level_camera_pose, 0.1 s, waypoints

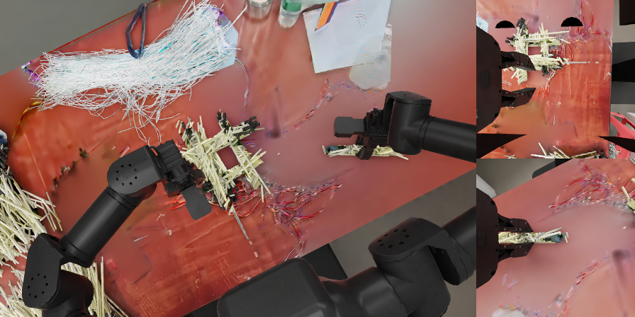R 369 1243 242, 0 99 -15, 2 15 99, 25. L -141 1122 120, 1 100 0, -88 0 -47, 50. Camera 1264, 0 99 17, 100 0 0
R592811310500599485502515599025 L465780280501600500412500453050

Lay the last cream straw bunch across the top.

R592808310500599485503515599000 L457780270500600500411500454051
